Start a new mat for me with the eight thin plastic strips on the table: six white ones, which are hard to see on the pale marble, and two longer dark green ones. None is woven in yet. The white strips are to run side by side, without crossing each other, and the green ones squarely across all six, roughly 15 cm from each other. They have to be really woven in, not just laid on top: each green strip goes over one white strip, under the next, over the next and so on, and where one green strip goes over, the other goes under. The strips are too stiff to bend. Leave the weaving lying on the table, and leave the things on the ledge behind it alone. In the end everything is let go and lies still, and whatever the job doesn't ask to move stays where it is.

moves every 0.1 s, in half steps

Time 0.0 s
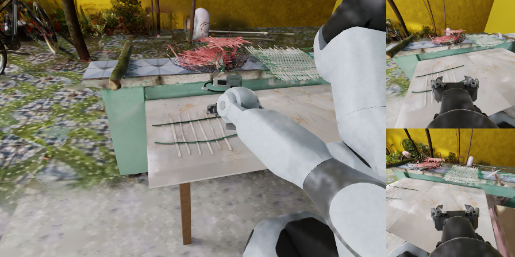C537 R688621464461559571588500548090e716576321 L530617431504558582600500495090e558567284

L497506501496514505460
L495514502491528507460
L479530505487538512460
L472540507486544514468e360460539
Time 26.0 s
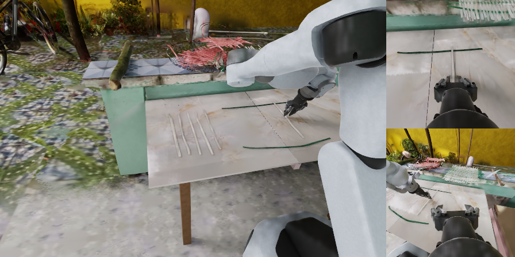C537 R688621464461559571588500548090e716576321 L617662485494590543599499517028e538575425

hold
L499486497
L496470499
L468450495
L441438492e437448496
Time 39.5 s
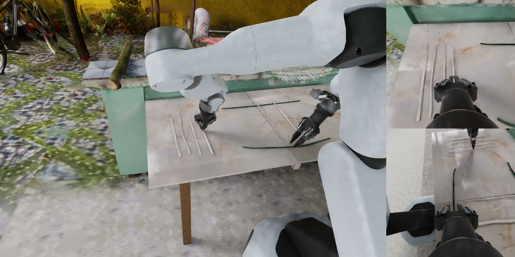C537 R606662430459591497493500600029e700539467 L511663459492591540598499521007e488543359

L498494506
L498494506
L499496504
hold
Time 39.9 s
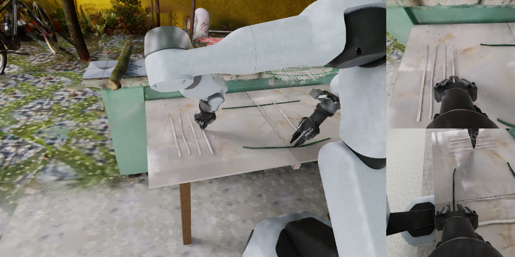C537 R606662430459591497493500600029e700539467 L510663460492591541598499521007e488543359

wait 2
R498506499
R497510501
R499510502
R499508502e481490506
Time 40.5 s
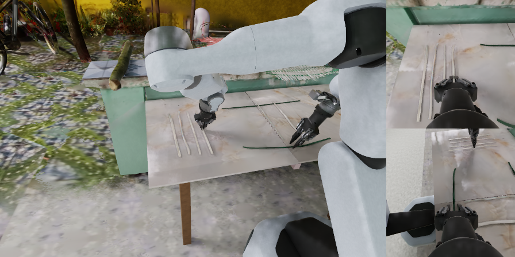C537 R606663430458591497493501600029e699539467 L510663460492591541598499521007e488543359

R500508500e476488506
R502508505
R502508505
R501508504
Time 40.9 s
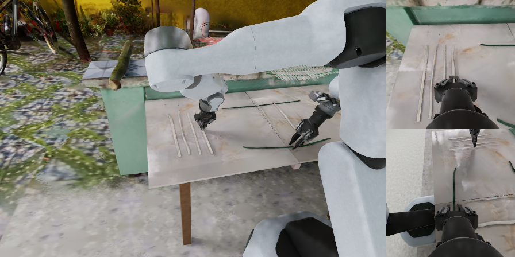C537 R606664430458591497493500600029e696538468 L510663460492591541598499521007e488543359

R501510503
R501510503
R499508502e488498504
R500500500
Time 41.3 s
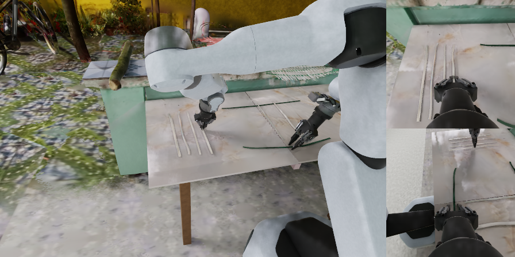C537 R605665430458591497493500600029e695538468 L510663460492591541598499521007e488543359

R500500500500500500500
hold
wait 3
R504504501501500498494 L508490503
R508506503501500498494 L516478504
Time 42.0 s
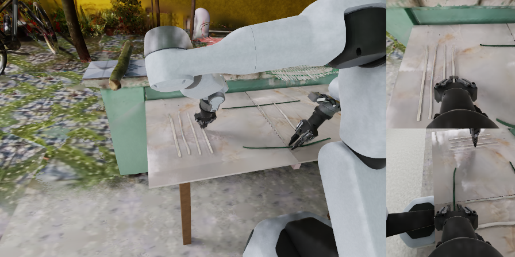C537 R605665430458591497493500600026e694537468 L511661460492591541598499521007e488543359

R507506505501500498487 L544462514
R506506502501500498490 L565452519500502500493
R506506500501500498487 L604464531503506499493
R505506498501500498492 L622480534503506499493
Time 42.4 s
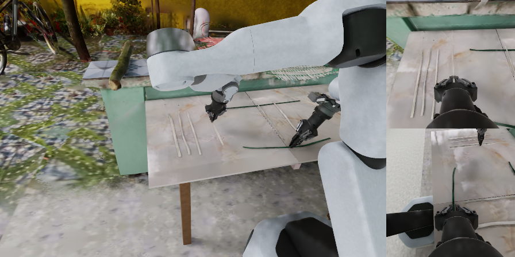C537 R605665431458591498493499600010e694537468 L525654464491591541598500520007e489546364

R505506498499500497488 L635494532
R504506495499500497492 L629496536
R505494498499500497494 L628500536501504498493
R505484498499500497494 L626500535503506499493e544576571
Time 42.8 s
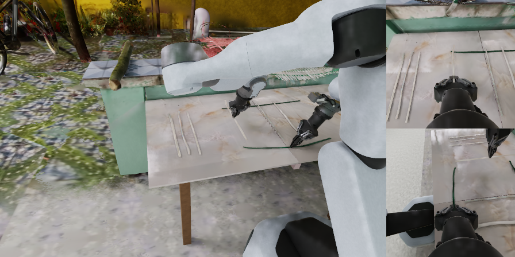C537 R606665430459591497493500600006e694537468 L550653472492590542598500518007e494558380

R502486501500500500494 L611510529e548576560
R497492501 L599522521
R497496501 L567536516
R497496501e490490503 L547546511
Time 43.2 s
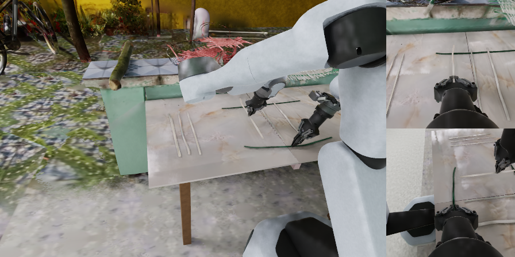C537 R606664430459591497493500600006e695536468 L568657477494590543599499517007e503569390

R497498501e490490503 L522546499
L512536496
L501524496
L501518496
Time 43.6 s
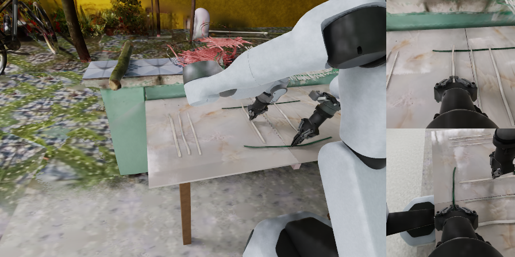C537 R606663430459591497493500600006e694535469 L570662477493590543598499517007e505572392

L501510496498502499515
L504506495498502499516
L501498496500500500519
L499492496499500502510
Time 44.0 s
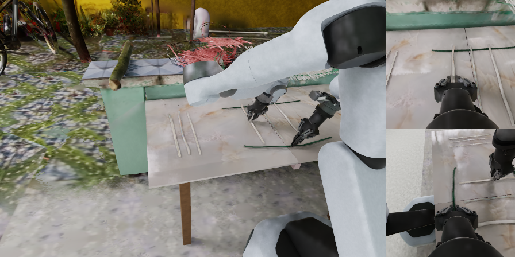C537 R606663430459591497493500600006e694535469 L570662477494590543599499517025e505572392

L499494496499500502505
hold
hold
hold
R499486508 L499486497
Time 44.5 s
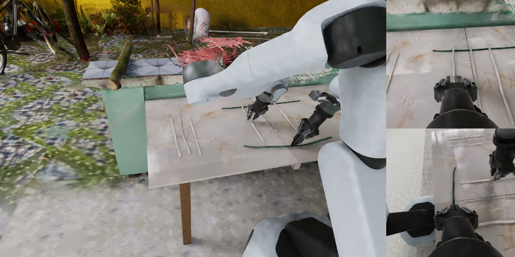C537 R606663430459591497493500600006e694534469 L570662477493590542599500517028e505571392

R500474519 L496470499
R497458550500498500494 L468450495
R495448573 L440440489
R493470602504498501494 L405460480
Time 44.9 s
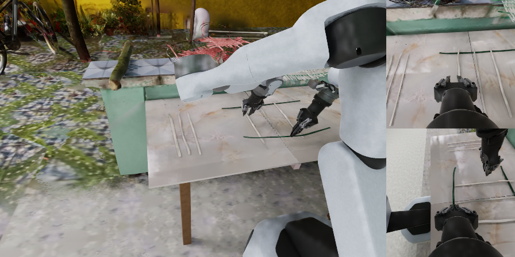C537 R606655439459591495491501600006e697526468 L561653474493590542599499517028e499565386

R494498611 L385482476
R498528595 L367498467498498499500
R499542572503500499494 L370500466
R503542533 L367502469
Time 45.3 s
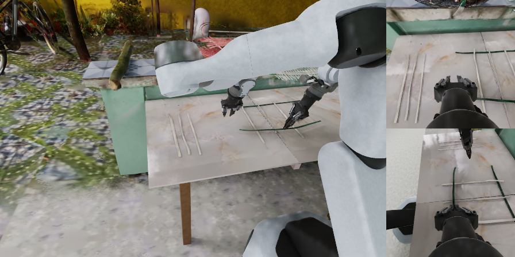C537 R605660455459591496490500599006e696525468 L536651469495590542599498516028e490551369

R503534522e502530501 L365504466499496502500e484450422
R502522507e506526500 L367510467e488456432
R501512504 L372516466497496501500
R499504504500500500516 L391526471
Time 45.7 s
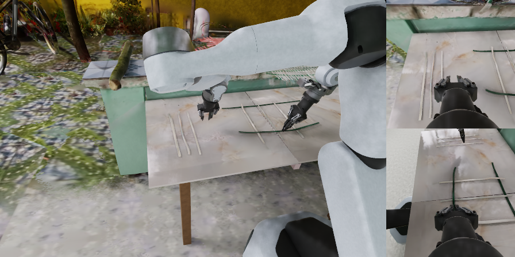C537 R605663456459591496490500599007e696528468 L511653463494590542598499518028e488542356

R499502502500500500516 L411532476
R499494502502500501519 L444530480
R499488502502500501510 L457522484
R499490502500500500505 L482514491
